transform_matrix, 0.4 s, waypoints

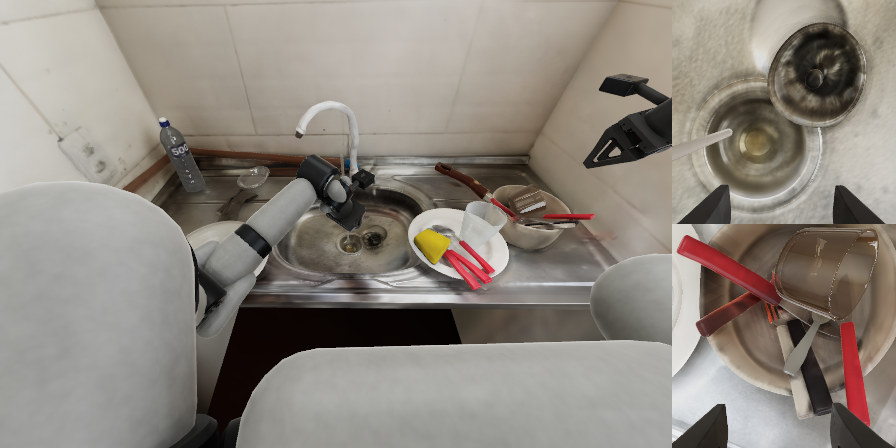R 475 -439 258, 38 14 -91, 36 -93 0, 37. L 548 9 35, 34 -36 -87, -72 -70 1, 36. Base. Camera 64 62 523, 70 -1 -72, -2 -100 -1
right matrix: 0.852 0.362 0.379 0.475 0.332 -0.932 0.144 -0.439 0.405 0.003 -0.914 0.258; gripper: 0.037
left matrix: 0.605 -0.719 0.344 0.548 -0.620 -0.695 -0.363 0.009 0.500 0.006 -0.866 0.035; gripper: 0.036
base: 0.000 0.000 0.000

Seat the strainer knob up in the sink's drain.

right matrix: 0.852 0.362 0.379 0.475 0.333 -0.932 0.144 -0.439 0.405 0.003 -0.914 0.258; gripper: 0.038
left matrix: 0.604 -0.715 0.352 0.577 -0.618 -0.699 -0.360 -0.043 0.503 0.000 -0.864 -0.054
base: 0.000 0.000 0.001
